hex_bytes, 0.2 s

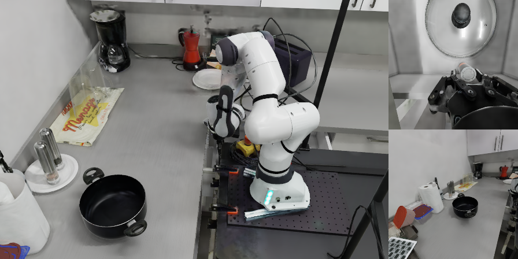R 146 1225 1279, 16 99 -2, -11 0 -99, 60. Camera 1108, 0 64 77, 100 0 0

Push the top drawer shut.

82A7FB63080F81180352B
